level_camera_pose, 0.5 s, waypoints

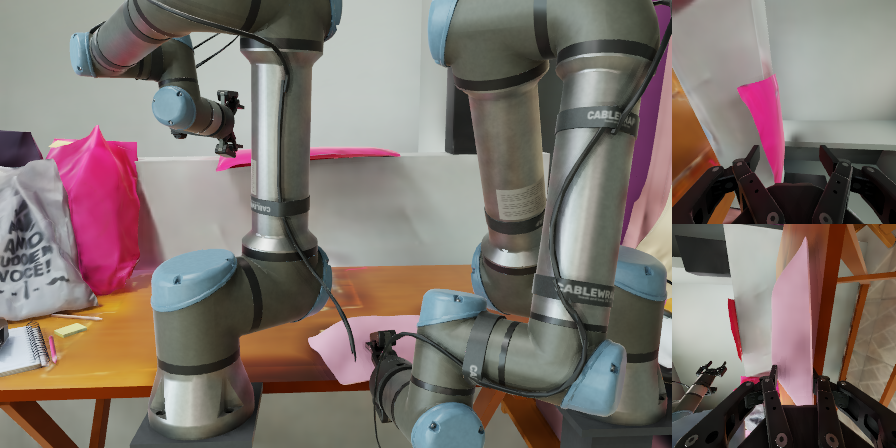R 59 404 832, -19 18 96, 3 98 -18, 48. L -232 33 1328, 23 13 97, 6 -99 12, 88. Camera 447, 0 20 98, 100 1 0
R515601458481518596503598482048 L442508582523513597506401512088

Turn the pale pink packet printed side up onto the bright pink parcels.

R515601458481518596503598483008 L418502580534530589511404528087
